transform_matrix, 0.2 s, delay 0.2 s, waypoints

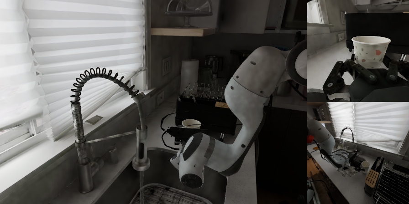R 533 -319 70, 29 -96 -4, -96 -29 0, 75. Camera 321 529 557, 41 -84 -36, -90 -44 0
matrix: 0.008 -0.957 0.289 0.533 -0.041 -0.289 -0.956 -0.319 0.999 -0.004 -0.042 0.070; gripper: 0.075

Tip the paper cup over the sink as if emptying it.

matrix: 0.013 -0.955 0.295 0.510 -0.043 -0.295 -0.954 -0.259 0.999 0.000 -0.045 0.132
